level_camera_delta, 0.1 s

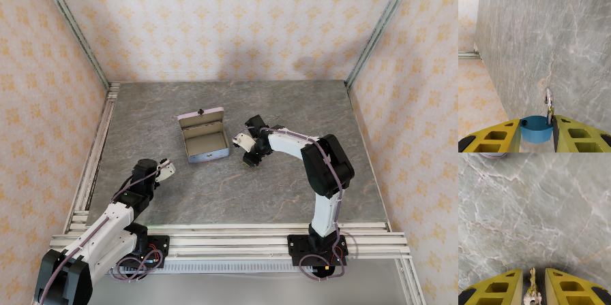R 87 941 504, -26 95 16, 54 1 84, 15. L -293 865 427, -21 59 78, 38 78 -49, 23. Camera 955, 0 87 49, 100 0 0

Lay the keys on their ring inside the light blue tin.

R500500500500500500493 L500500500500500500489
